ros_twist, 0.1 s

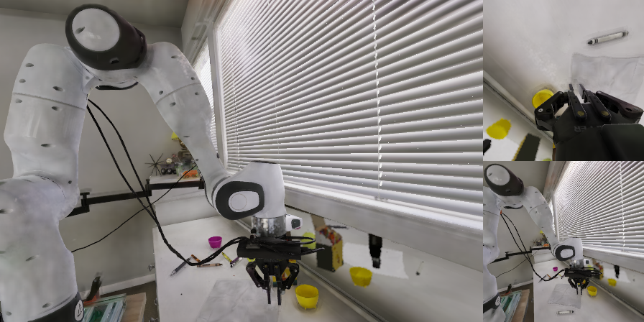R 479 13 35, 1 0 -100, -88 47 -1, 21. Camera 280 -531 420, 25 97 -6, 96 -25 -8

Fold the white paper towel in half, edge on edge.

twist: {linear: {x: 0.003, y: 0.003, z: -0.030}, angular: {x: 0.00, y: 0.00, z: 0.03}}
gripper: {position: 0.022}
